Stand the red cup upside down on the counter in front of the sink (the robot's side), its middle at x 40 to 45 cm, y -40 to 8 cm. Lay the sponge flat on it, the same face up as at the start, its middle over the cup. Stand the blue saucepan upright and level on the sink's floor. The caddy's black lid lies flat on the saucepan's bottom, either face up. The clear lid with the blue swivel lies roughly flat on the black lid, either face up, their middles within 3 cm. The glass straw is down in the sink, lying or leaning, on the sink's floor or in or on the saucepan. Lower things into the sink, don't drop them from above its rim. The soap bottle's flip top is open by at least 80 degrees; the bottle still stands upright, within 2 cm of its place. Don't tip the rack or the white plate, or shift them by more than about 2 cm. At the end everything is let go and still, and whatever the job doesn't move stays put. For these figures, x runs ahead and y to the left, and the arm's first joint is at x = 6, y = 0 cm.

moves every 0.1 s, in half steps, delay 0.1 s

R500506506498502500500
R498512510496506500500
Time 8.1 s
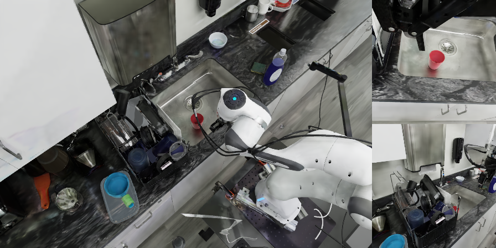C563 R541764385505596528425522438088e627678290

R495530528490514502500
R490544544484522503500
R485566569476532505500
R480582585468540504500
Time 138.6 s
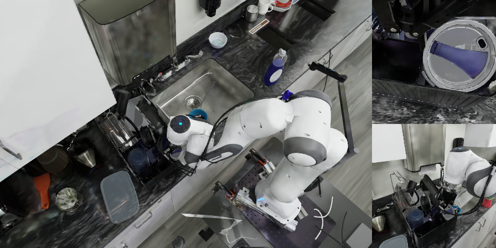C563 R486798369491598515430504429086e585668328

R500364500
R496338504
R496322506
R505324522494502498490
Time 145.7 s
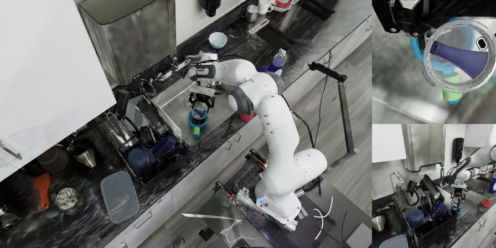C563 R520851443489582444406509532086e566722393

R487588519504498504490
R483574523504498506490
R483562523504498506490
R483546521502498506490
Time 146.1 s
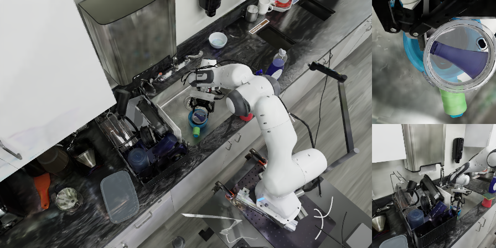C563 R521860443489582444406509531086e565728395

R483534521502498506490
R483524519502498506490
R485520517502498506490
R485518513502500506490
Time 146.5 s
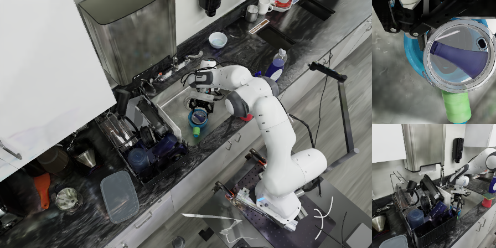C563 R520862444489583445405509531086e565731395

R487518511502500506490
R488516509502500506490
R490512509
R492508508
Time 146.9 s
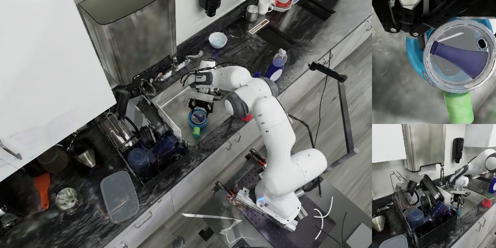C563 R519864445489583445405508530086e565733396

R494502506
R498498504
R500496502
R502496500
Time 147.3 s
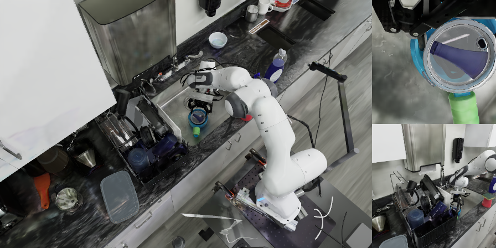C563 R519865446487583445405506531086e565734396

R502496498
R500496496
R500498496
R500498496
R502498496
